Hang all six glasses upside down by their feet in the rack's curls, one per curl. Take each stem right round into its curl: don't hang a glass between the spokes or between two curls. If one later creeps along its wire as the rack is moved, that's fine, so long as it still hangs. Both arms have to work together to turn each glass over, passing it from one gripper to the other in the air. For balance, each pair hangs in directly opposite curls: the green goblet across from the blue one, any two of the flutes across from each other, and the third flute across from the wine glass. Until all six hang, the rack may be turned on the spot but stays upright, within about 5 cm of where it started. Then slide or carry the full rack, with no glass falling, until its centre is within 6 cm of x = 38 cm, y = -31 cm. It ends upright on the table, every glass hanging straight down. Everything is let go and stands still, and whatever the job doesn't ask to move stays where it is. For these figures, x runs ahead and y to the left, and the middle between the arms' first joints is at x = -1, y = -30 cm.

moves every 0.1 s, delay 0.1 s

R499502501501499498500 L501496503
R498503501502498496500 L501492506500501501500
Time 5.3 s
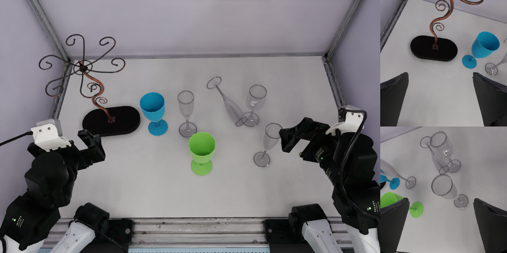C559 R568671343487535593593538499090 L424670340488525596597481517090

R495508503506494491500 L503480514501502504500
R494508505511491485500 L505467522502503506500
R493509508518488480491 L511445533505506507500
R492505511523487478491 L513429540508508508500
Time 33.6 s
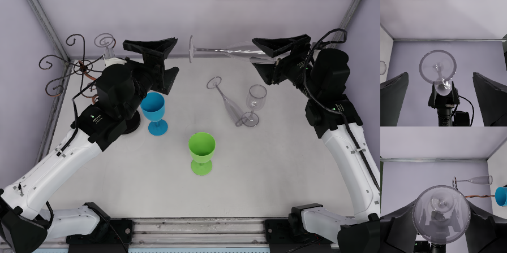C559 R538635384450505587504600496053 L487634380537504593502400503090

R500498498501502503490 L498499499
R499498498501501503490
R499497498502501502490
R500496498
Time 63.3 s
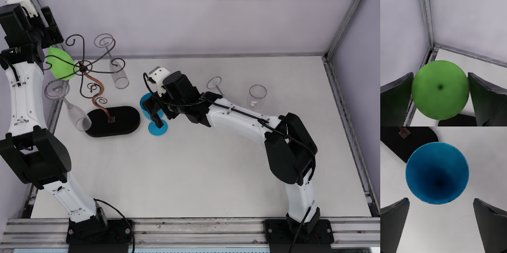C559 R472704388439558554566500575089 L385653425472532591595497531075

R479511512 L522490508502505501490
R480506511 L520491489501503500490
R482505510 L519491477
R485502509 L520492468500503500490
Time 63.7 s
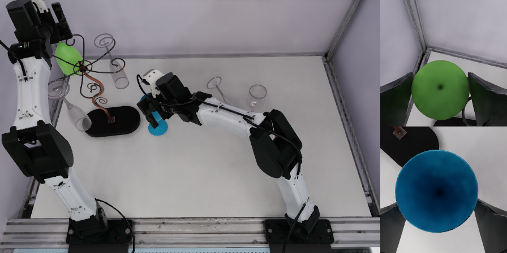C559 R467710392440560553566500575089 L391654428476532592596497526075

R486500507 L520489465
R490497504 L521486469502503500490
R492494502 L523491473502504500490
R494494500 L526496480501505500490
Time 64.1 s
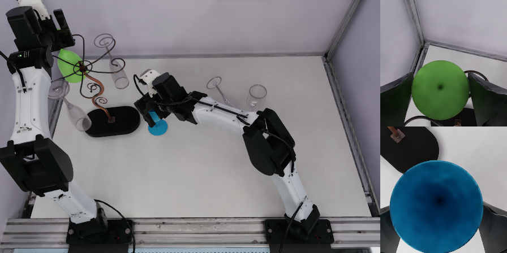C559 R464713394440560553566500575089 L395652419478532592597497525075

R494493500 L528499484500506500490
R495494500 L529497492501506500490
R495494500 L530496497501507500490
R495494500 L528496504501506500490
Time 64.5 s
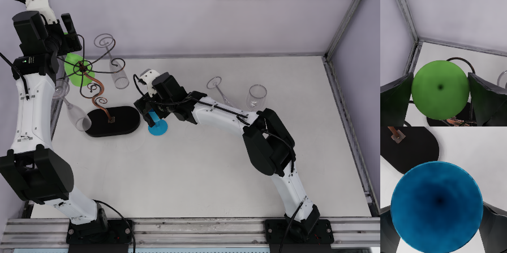C559 R464712394440560553566500575089 L402652416482532593598497520075

R496495501 L525496509501506500490
R497497501 L519495515501505500490
R499498501 L513495521502503500490
L507494524
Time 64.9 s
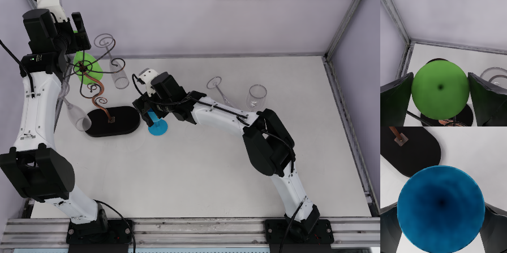C559 R463711394439559553565500576089 L408652419487532594599497515075

L503494523
L498491520503500501490
L495490517503499501490
L492491511503498500490
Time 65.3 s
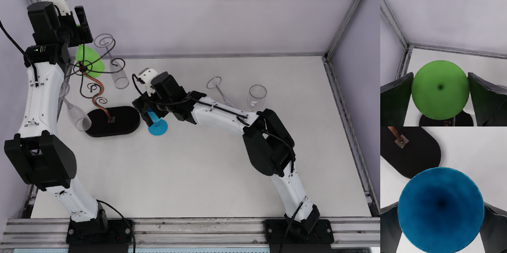C559 R463711394438558553565500576089 L408652426488532594599497514075

L488491508503498500490
L484492502502497500490
L481492498502496500490
L485491494502496500490
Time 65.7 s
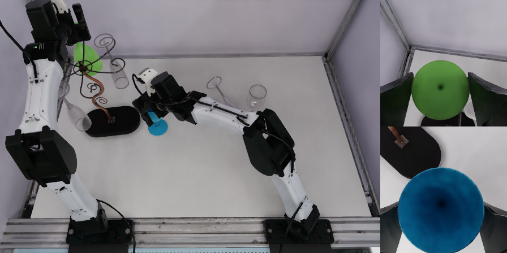C559 R463711394438558553565500576089 L406653428486532594599497515075

L489492491502497500490
L494493487
L496493482
L500495482500499500490
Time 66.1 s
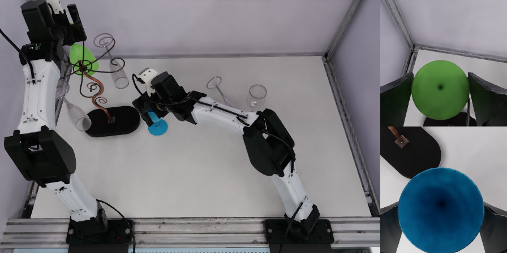C559 R463711394438558553565500576089 L402653427484533593598497518075

L503494485
L504497491500501500490
L505504494
L504503496
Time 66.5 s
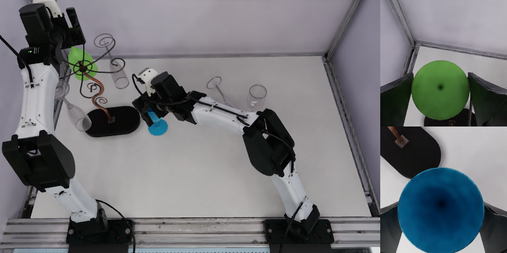C559 R463711394438558553565500576089 L402653424483533593598497519075

L504503496
L504499496
L504499496
L504499496
L504499496
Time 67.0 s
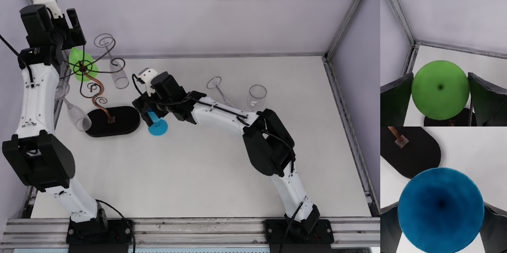C559 R463711394438558553565500576089 L402654424483534593598497519075

L504499496
L504499496
L502499497
hold
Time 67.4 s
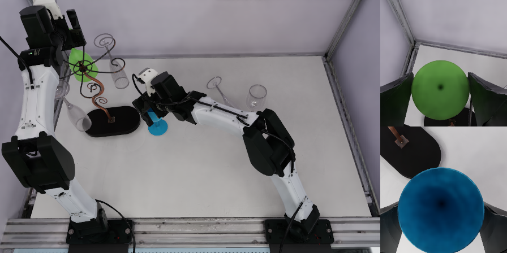C559 R463711394438558553565500576089 L402654423483533593598497519075

hold
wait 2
R500501500499500500479 L501499499499500500514
R500501500499500500479 L501499500499500500510
R500500500499500500484 L500499500500500500508
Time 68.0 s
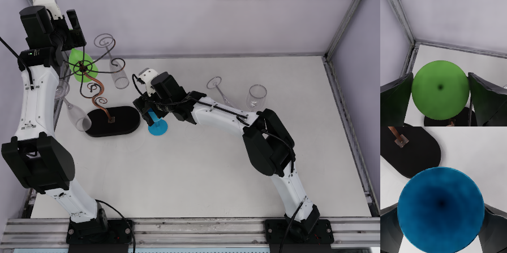C559 R463711394438558553565500576083 L402654423483534593598497519080

R500501501499500500487
R500501501499500500487
R500500501499500500488
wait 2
L500492499
L501487498
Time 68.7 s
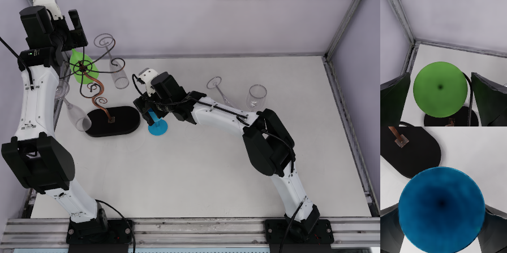C559 R463711394438558553565500576082 L402655423483534593598497519084

R504496500 L503473494500500499500
R507492500 L506463492501500498500
R518481500499501501490 L520467486500501491500
R528469499498502501490 L532482483499502484500
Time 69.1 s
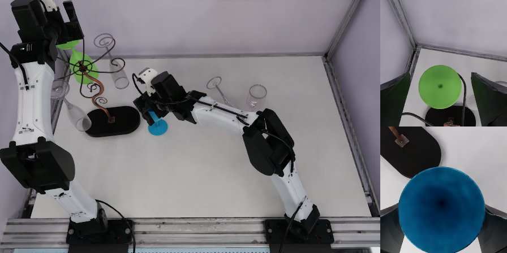C559 R463711394438558553565500576082 L403642420484530594598497518084

R547452499493506506490 L553500475496504473506
R561436498490511511490 L568499467497504465506
R570423496485517521490 L580493458500505457505
R571418493481522528490 L586492455501504452500
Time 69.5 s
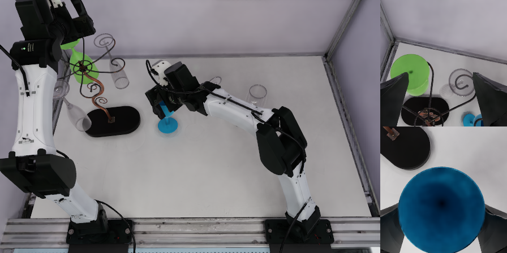C559 R476703396440561552570508571082 L420638413495532595596476513089

R570424488477524535490 L586497457500504448500
R569433486474526539490 L586499463499504445500
R567439484475526542490 L584501468499503442500
R565439484476526544490 L583499470499502441500
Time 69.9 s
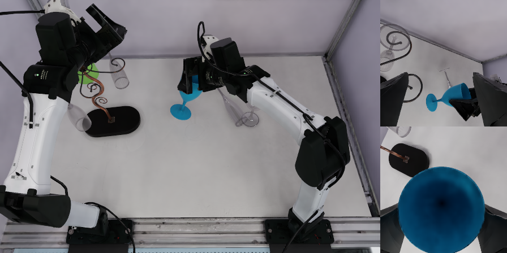C559 R500681397438553558578543545082 L449635396518529594576436505090

R563436485481526547490 L577496473500500442500
R562430488486526549490 L569490476501498444500
R556427487491525551490 L554487485501496451500
R551423487496525552490 L542486491501494457500
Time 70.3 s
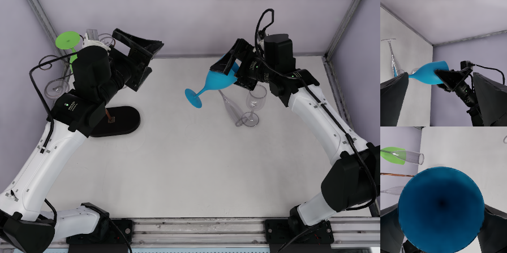C559 R523666395440541569562578509082 L477638382538518591537407503090

R533426483500523548490 L525487499501493467500
R518429480502521544490 L514490504501493475500
R499437478505517537490 L503493507501493484500
R491446479505516531490 L498495508501494490500
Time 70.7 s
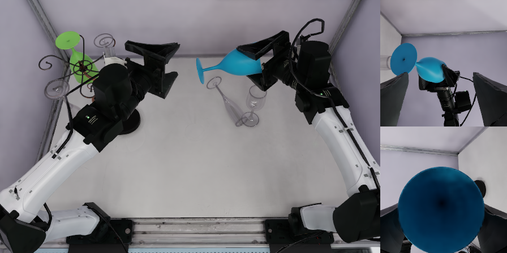C559 R534648390445519581526597494082 L488635378542507591509400503090

R489461484505513523490 L497500508501495494500
R495471491504512517490 L498504508500496496500
R503481498504510511490 L499506507500496497500
R507487501504508507490 L499508507499497498500
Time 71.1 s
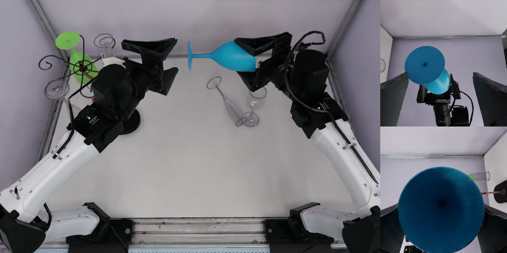C559 R528638384449508586506600494082 L487632378539503592503400502090

R506489500504506505490 L499508506499497499500
R505490498505505504490 L500505504
R504490497505504504490 L501503503
R503490497505503503490 L501503502
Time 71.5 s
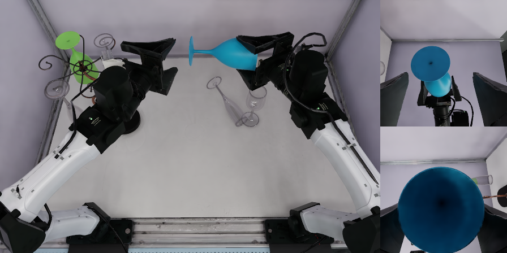C559 R529638385453508588504600493082 L486633379537502593501400502090

R502489496505502503490 L502504502
R502489497504501502490 L502505501
R501493498503501501490 L502504501
L501502500
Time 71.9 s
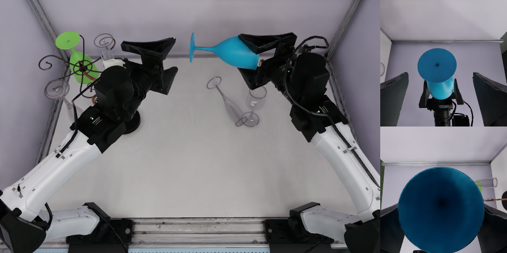C559 R530635385455503589501600497082 L487634380536503593502400502090

R499502501
R499504501
R499504501
R499503501
R499503501
R499503501
R500503501
R500503501
R500503501
R499503501
R499503501
R499503500
R500502500
R500502500
hold
R495502497499498500490 L500501499
R491501494500497500490 L501501499
